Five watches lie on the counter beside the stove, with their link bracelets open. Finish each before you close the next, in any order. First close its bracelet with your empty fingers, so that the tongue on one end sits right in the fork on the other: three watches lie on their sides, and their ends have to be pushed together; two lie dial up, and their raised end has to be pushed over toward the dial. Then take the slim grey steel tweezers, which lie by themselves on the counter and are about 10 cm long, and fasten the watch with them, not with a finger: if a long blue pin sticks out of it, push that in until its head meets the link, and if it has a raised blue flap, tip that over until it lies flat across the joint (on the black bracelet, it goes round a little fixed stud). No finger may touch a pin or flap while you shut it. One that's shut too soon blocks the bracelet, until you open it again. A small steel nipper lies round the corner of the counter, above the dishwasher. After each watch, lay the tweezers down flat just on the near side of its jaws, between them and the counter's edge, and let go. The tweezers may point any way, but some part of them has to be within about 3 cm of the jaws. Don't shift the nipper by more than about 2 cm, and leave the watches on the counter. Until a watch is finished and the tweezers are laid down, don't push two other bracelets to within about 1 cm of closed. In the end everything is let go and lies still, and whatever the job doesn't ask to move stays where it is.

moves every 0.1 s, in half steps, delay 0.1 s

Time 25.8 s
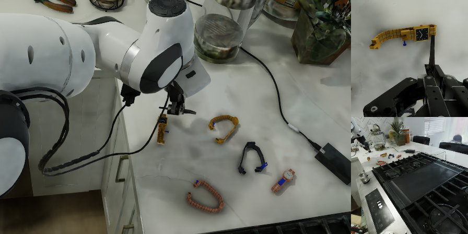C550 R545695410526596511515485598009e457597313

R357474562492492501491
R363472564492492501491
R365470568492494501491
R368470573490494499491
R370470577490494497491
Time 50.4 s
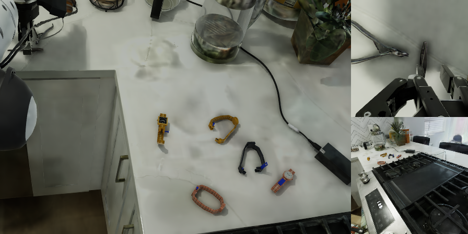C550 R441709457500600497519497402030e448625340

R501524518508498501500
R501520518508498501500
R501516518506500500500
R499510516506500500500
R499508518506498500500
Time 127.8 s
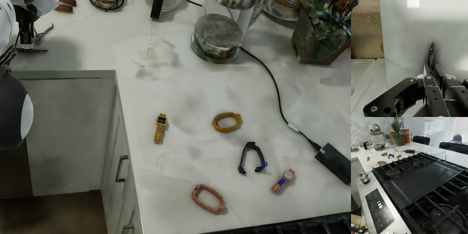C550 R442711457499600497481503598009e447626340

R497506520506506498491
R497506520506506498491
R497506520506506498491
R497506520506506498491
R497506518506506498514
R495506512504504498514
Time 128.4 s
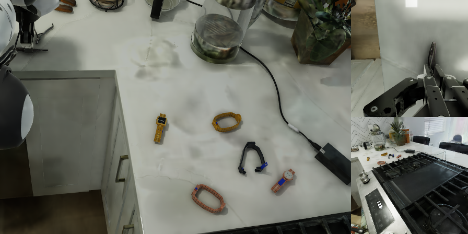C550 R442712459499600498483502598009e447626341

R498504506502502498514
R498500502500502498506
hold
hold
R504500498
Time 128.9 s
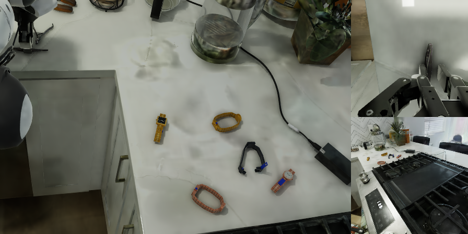C550 R441712460499600500484500599023e446627341

R502500496
hold
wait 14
R504476498
R506452498
R541430481500510500540
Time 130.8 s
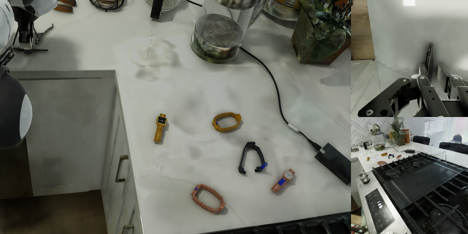C550 R441713460500600499485501599023e446627341

R577416461502522500540
R619434438500534500540
R645458414500542502540
R656480399498546504540
R656494395502548504535
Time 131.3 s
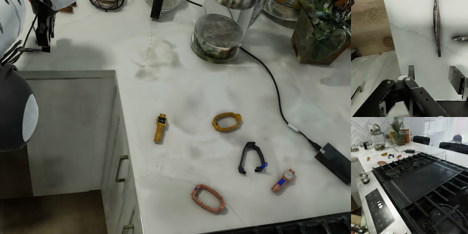C550 R459701455502600499500501600058e451619336

R650500399504548504526
R644502400506548504517
R639500402506548504508
R637498406506550504500
R639496408508550503500
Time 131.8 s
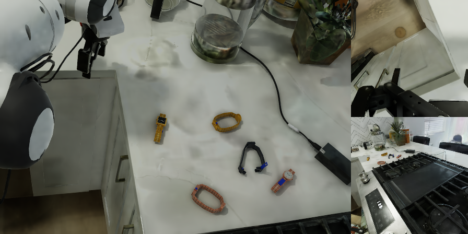C550 R491701438501600496530503595089e459608327

R639496412508550503500
R641498414508548503500
R640498416508548503500
R640498420508548501500
R642498422508548501500
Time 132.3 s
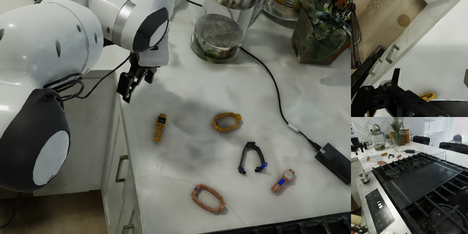C550 R520701421500600496558503582089e466604321

R642498424508548501500
R644498426508548501500
R646500428508548501500
R649504433508548499500
R653508437506550498500
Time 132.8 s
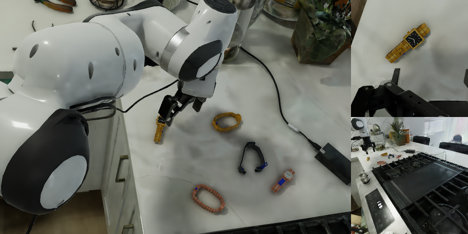C550 R549700405499600497579502561089e474604317

R657510441506550498500
R658514443504548500500
R658516443502548500500
R646518450502542500500
R631518459502538500500
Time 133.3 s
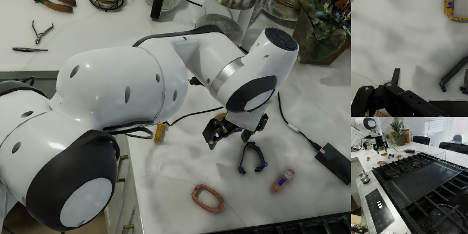C550 R574700391500600499593500537089e483608317

R604518473502530500500
R583514484502524500500
R552510496502516500500
R530506504502510502500
R515504509502506502500
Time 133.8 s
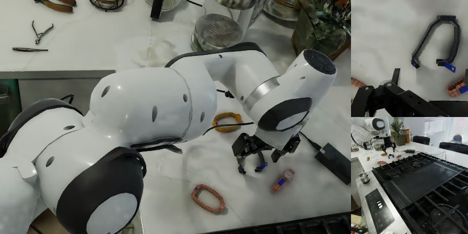C550 R593703383500600499598500519089e493617318

R511502509
R510502507
R510502505
R510502503
R508502501
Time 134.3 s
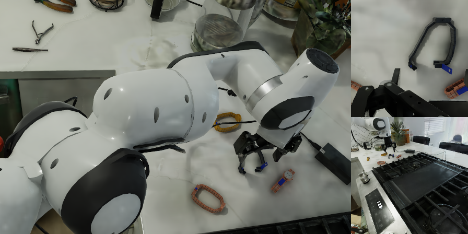C550 R594703384500600499598500517089e494619319

R504502502
hold
R496500504
R496500502
hold
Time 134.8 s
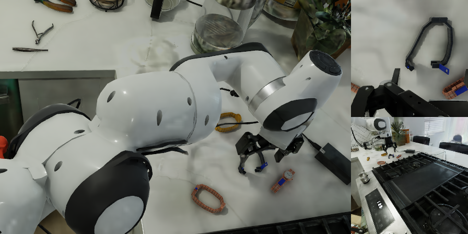C550 R595703384499600500599501517089e496620319

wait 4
R498518498
R498536498500498500500
R498542498
R502544498
R506538500
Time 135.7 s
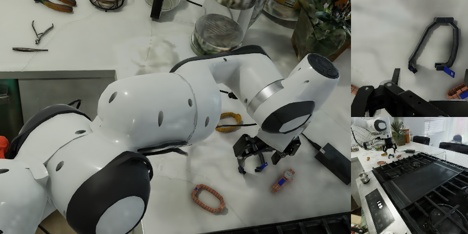C550 R594706384498600499599502517089e496620319

R508530503502498494500
R508526505502498494500
R508522505502498494500
R506522502502498496500
R506524502502498496500
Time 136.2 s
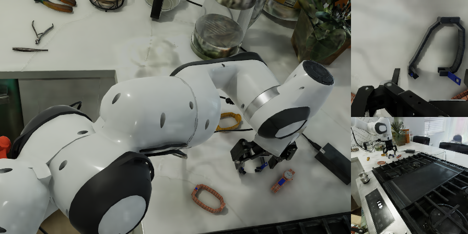C550 R594711383498600498599502517089e496622320

R508520503502498496500
R508516505504498494500
R512510505504498494500
R514508505504498494500
R514506505504498496488
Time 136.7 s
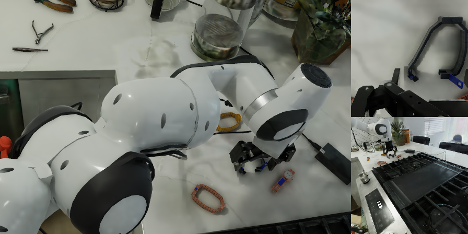C550 R594713383498600498599502517089e496622320

R516506505502498496488
R520506507502496496480
R521504510502496496488
R521502510502496496477
R521502510502496496487
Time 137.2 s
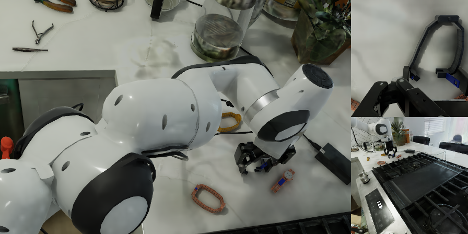C550 R595712383498600499599502516066e497623320

R518502507502496498476
R514502507502496498485
R510504507502496498489
R508504507502496498495
R508504507
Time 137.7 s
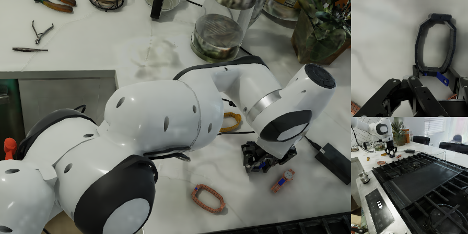C550 R597712384499600499599501516043e498623320

R508504507
R508504505
R506504504
R506504502
R504504500
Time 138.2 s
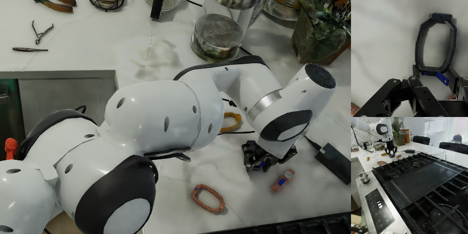C550 R597712384499600500599501517042e498624320

R504504500
R504478500500500500519
R502452500500500500519
R502430498498500500516
R496416496498500502507
